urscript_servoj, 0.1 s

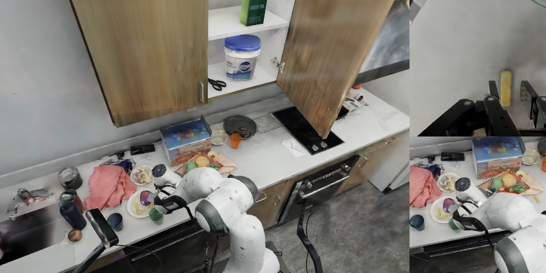R joints 10 12 8 -130 -21 146 81, 537 155 49, 14 -11 -98, 72 69 2, 29. Camera -202 247 1251, 66 -26 -70, -36 -93 0
servoj([0.1750, 0.2145, 0.1383, -2.2660, -0.3620, 2.5520, 1.4207])
rq_move(171)

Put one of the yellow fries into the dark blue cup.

servoj([0.1745, 0.2227, 0.1415, -2.2438, -0.3560, 2.5162, 1.3936])
rq_move(168)
